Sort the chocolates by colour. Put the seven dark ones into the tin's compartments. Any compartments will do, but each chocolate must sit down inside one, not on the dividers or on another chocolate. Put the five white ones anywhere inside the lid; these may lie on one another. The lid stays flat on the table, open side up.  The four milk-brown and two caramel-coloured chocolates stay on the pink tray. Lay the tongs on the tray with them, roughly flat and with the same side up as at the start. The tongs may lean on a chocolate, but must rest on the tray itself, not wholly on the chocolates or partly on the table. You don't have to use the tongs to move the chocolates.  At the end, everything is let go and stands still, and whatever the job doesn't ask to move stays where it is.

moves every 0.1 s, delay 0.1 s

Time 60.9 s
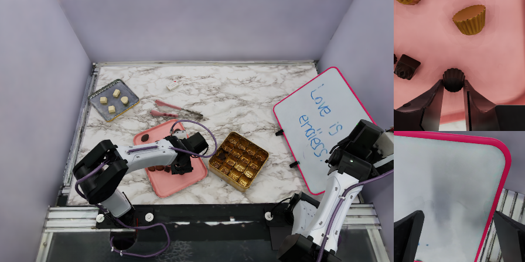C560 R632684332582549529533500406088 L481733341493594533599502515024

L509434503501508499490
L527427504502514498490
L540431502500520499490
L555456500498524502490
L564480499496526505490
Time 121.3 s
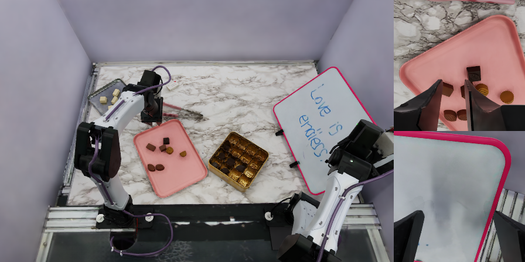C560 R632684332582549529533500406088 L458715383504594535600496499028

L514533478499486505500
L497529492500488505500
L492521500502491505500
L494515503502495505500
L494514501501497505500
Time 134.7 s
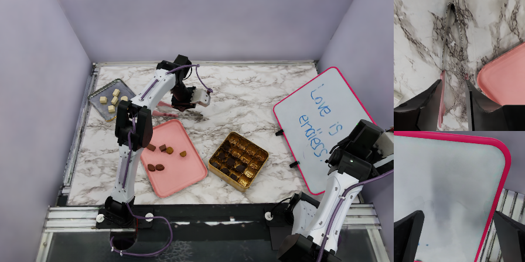C560 R632684332582549529533500406088 L484720405536593503479511403029

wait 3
L501508503502500500525
L503516508503500500525
L503524508503500500519
L502530508
L501535505
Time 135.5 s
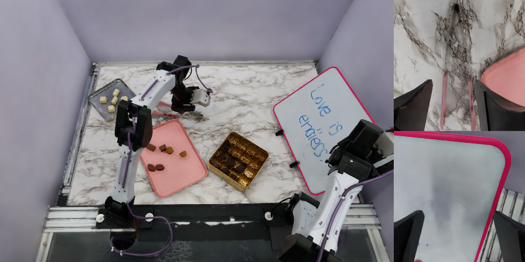C560 R632684332582549529533500406088 L485722406537593504479513403053

L501536505500500501500
L500534502499500501500
L499532500498500502500
L498531498497499502500
L498528497496499502500
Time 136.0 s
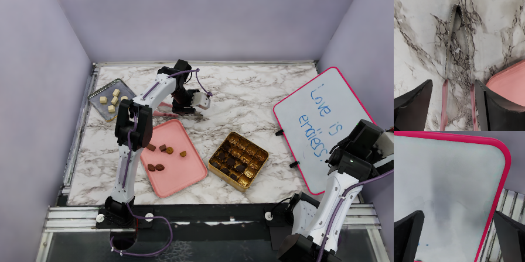C560 R632684332582549529533500406088 L485726407537593506479514403053

L498526498496499502500
L498525498496500502500
L498525498496499502500
L498525498496500502500
L498523498497500502500
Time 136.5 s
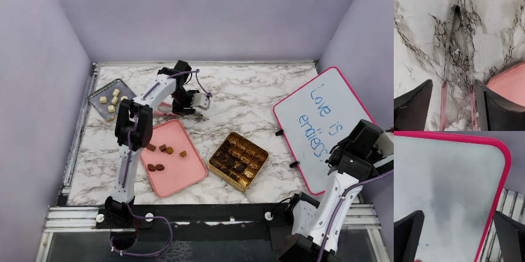C560 R632684332582549529533500406088 L485728407537593505479514403053

L498519497497500502500
L498510498
hold
L500498501
L500497501
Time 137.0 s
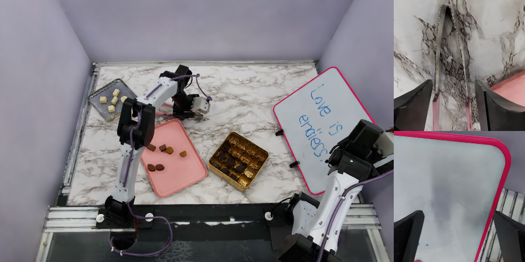C560 R632684332582549529533500406088 L485734406535594502479510403053

L500497501
L500497500
L500497500
L500497500
L500497500
L500497500
L501497500
L500497500500500500460
L500497500500500500460
L500497500500500500460
L501497499500499500481
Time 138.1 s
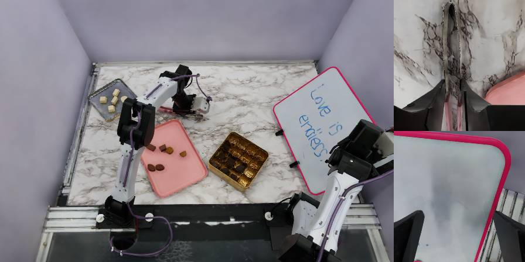C560 R632684332582549529533500406088 L484734406535594503479511403017

L501497499500499500485
L500497499500499500488
L500484499500499500488
L500470499500499500488
L500452499500490500490
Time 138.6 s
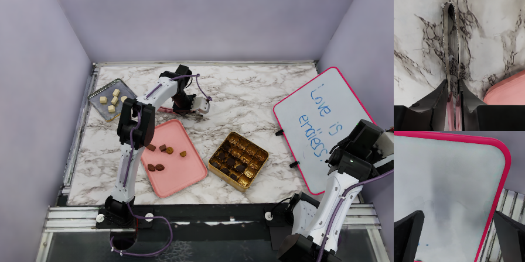C560 R632684332582549529533500406088 L484733406535594502479510403013

L501439500501481499490
L498440491500469500490
L496442483500460500490
L495451476501455500490
L495461471501452499490
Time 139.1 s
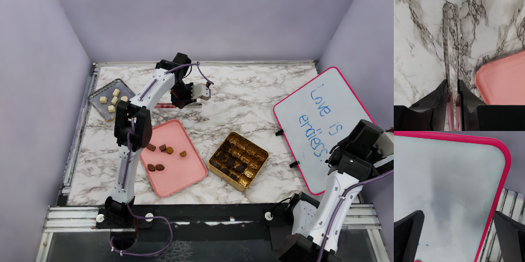C560 R632684332582549529533500406088 L483716406532594511506510401013

L494477469500451499490
L494486474501450499490
L493491478503450499490
L494493479504449499490
L493493480506449499490
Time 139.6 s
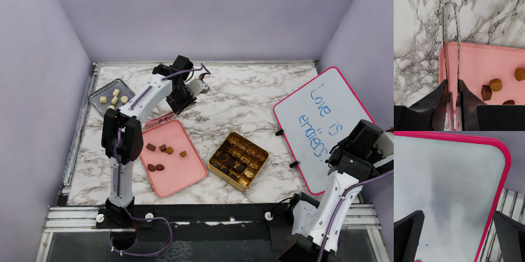C560 R632684332582549529533500406088 L479708391518596523561508421013

L494493481507449498490
L493494481507449498490
L493496480506449499490
L492497479506449499490
L490498476505448500490
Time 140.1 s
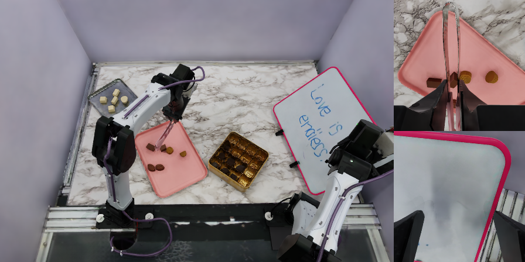C560 R632684332582549529533500406088 L476706383503595531592509462013

L487499471504448501490
L486499469503448501490
L485500468503449501490
L483501466503449502490
L483503464503449503490
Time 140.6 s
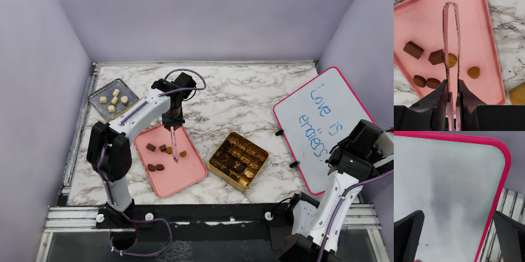C560 R632684332582549529533500406088 L473706373486595529598509520013

L482505462502449503490
L482510461502449503490
L481514460502449504490
L482524464502450504490
L484533468502450504490
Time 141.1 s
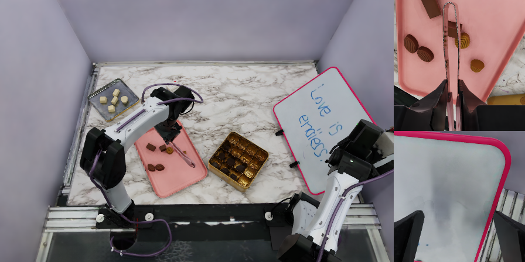C560 R632684332582549529533500406088 L468709359473595516571508570013

L488536479502461504490
L493534487502472503490
L499522497503484501490
L501516500502491501490
L501510499501496501490
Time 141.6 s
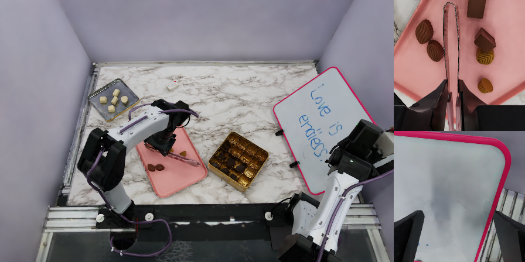C560 R632684332582549529533500406088 L464718353466594505538509592013

L500510497
L499509496
L499509495
L498508495
L499506497
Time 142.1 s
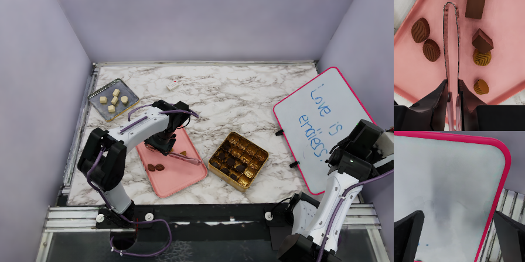C560 R632684332582549529533500406088 L465719353466594506535507593013

L499504499
hold
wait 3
L500505502501500500490
L502511503502500499490
L502515503
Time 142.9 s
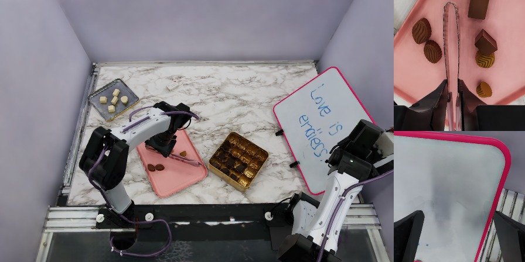C560 R632684332582549529533500406088 L465721352465594505535509593013

L501518503
L502517504
L502517504
L502517504
L501517503
